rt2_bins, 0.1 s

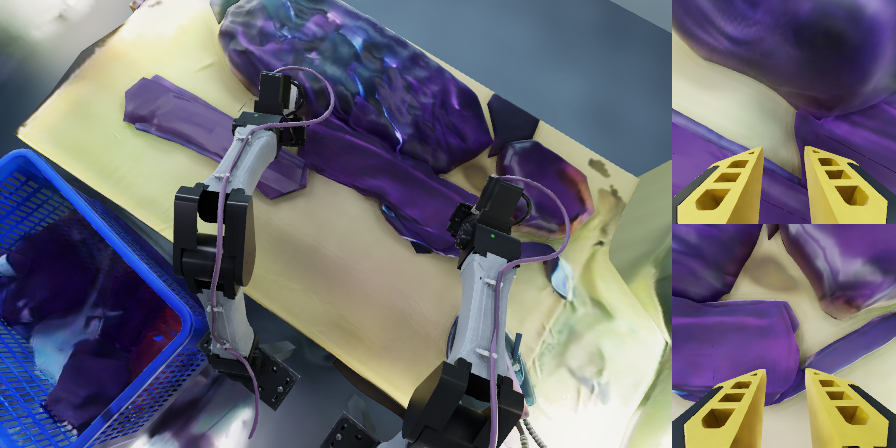R 492 -49 92, 47 4 -88, 9 -100 0, 30. L 448 399 60, 43 24 -87, 52 -85 2, 32. Camera 150 46 888, 21 15 -96, 59 -81 0

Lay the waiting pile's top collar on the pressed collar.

0 129 126 127 128 128 128 171 129 126 126 128 128 128 167
